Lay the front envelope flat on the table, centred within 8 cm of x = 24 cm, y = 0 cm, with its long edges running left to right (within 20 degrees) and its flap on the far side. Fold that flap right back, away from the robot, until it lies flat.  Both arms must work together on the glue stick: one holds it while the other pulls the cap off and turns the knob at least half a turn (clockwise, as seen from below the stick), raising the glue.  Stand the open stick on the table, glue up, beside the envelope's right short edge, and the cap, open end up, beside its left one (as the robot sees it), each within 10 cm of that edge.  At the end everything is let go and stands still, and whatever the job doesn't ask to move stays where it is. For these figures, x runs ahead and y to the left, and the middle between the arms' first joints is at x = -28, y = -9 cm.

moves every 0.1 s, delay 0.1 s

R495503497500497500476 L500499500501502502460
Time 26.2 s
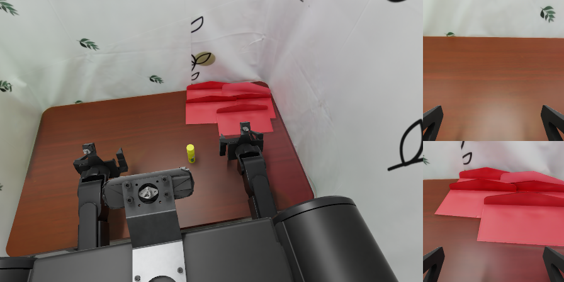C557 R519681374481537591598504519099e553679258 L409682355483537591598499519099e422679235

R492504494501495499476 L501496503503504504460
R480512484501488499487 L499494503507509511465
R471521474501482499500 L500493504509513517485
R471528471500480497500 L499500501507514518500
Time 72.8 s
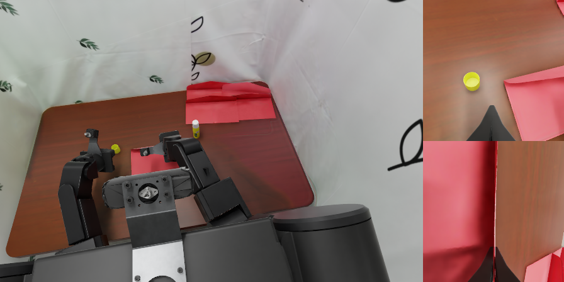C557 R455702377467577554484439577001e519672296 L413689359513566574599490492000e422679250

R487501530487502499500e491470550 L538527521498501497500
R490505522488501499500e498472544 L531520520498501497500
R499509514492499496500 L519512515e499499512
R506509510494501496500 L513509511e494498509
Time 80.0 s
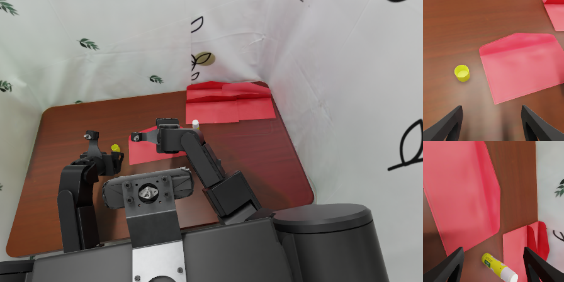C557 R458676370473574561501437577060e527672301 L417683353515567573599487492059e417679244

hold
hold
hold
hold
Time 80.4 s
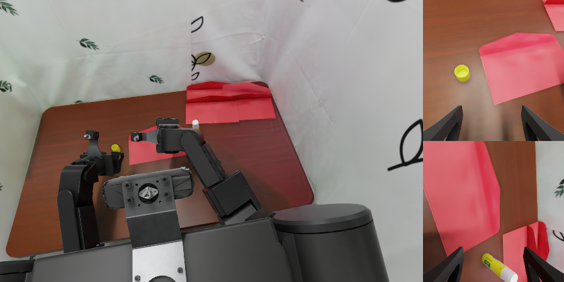C557 R458676370473574561501437577060e527672301 L417683353515567573599487492059e417679244

hold
hold
hold
hold
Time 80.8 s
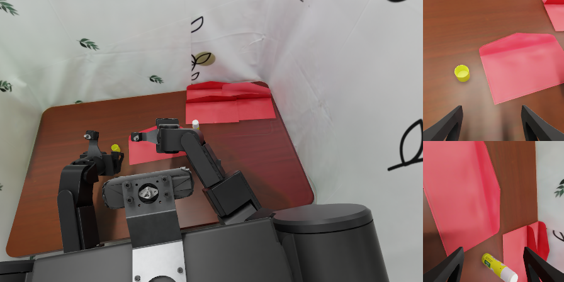C557 R458676370473574561501437577060e527672301 L417683353515567573599487492059e417679244

done
